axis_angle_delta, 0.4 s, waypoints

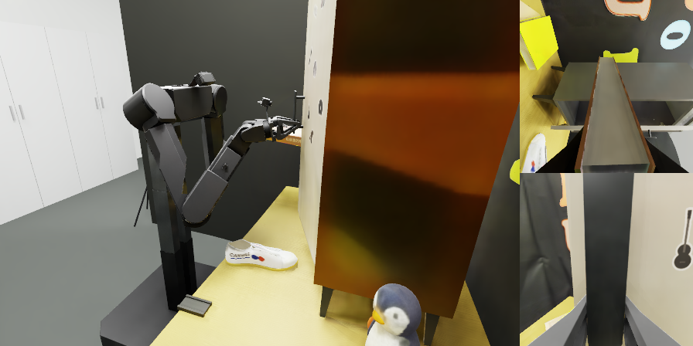R 563 -23 481, 93 32 19, 32 -95 0, 30. L 420 370 373, 93 -36 0, 0 1 100, 39. Base. Camera 771 -954 653, -32 88 -34, 94 34 0

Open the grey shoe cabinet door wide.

right position: -5.1 -3.2 0.0; rotation: 0.06 -0.07 1.00 8.0; gripper: 0.0
left position: 0.0 0.0 0.0; rotation: -0.26 0.91 -0.33 0.8; gripper: 0.0
base: 0.0 0.0 0.0
